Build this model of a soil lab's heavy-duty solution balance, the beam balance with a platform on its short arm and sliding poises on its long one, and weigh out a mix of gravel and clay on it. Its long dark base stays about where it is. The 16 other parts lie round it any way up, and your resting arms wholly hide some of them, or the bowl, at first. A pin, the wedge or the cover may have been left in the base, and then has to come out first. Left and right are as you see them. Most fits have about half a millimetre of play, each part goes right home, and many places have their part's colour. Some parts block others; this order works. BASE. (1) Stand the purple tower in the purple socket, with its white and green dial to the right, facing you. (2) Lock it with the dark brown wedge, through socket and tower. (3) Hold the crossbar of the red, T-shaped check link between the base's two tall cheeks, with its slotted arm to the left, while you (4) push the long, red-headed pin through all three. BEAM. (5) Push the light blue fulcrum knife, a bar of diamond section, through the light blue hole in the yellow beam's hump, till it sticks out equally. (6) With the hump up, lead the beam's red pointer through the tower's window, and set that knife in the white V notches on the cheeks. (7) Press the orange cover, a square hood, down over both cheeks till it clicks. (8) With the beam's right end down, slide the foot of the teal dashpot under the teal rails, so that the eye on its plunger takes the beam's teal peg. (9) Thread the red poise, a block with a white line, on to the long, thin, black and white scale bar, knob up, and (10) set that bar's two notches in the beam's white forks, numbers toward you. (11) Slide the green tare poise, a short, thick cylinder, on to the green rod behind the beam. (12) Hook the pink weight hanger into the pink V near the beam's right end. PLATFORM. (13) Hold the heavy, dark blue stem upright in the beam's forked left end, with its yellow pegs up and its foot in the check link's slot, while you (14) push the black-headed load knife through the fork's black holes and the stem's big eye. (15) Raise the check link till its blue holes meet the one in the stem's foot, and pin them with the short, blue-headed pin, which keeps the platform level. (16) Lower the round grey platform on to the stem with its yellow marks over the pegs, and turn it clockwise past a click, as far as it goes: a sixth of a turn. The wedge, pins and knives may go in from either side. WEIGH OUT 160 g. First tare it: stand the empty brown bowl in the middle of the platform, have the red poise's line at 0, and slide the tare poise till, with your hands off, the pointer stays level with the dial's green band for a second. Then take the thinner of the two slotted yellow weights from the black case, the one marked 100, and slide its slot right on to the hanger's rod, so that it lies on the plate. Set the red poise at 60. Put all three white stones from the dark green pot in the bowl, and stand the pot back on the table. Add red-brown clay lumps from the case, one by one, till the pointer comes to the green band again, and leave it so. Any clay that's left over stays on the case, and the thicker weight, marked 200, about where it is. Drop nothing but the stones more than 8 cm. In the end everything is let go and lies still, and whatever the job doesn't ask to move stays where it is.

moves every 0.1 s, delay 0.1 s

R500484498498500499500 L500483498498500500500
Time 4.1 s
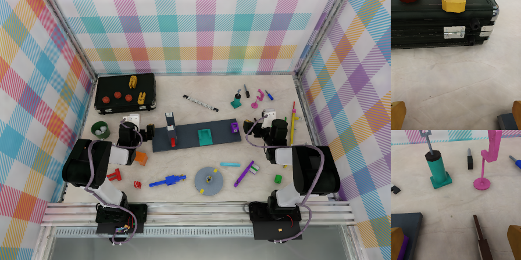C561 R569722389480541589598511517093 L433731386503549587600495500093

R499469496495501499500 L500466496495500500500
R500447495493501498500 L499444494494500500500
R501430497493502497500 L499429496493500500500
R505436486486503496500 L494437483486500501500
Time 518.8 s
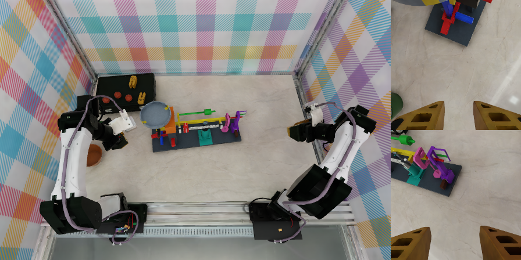C561 R588684356445564554582526552042 L430692346529591530553510416024

L478506496509497506500
L475508495509497507500
L467515491508494508500
L478508495508496506500
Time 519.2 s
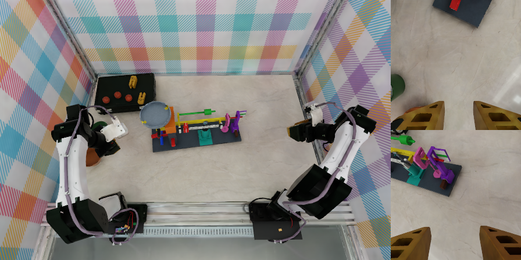C561 R588684356445564554582526552042 L421697343523592533558515420024

L478508496508497507500
L474510496508496508500
L467515493507494509500
L477509496507497507500
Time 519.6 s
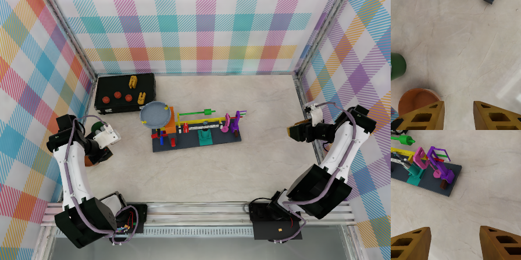C561 R588684356445564554582526552042 L412703340515592536563519425024

L478510498507498508500
L476514498507497508500
L470521495506495509500
L478512498506497508500
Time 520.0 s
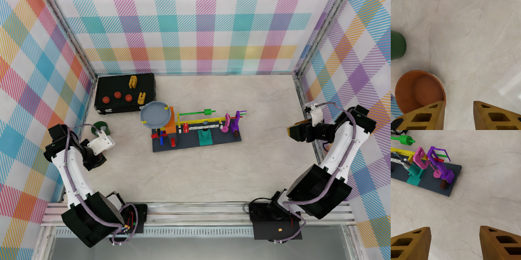C561 R588684356445564554582526552042 L404709336509593537567522429024

L478512501506498509500
L478513502506498509500
L477518499505496508500
L479516500504497507500
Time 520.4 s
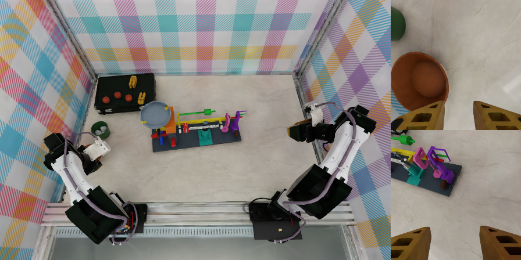C561 R588684356445564554582526552042 L398716334503593538569525432024

L484509503505498506500
L488508507505499506500
L492507508505500505500
L494508508504500504500
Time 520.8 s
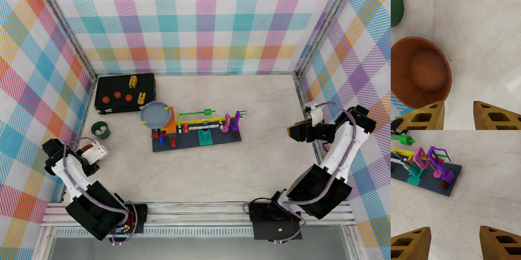C561 R588684356445564554582526552042 L393721333499592538570528434024

L494507508504500504500
L495506508504499504500
L495505507503499503500
L496505507503499503500
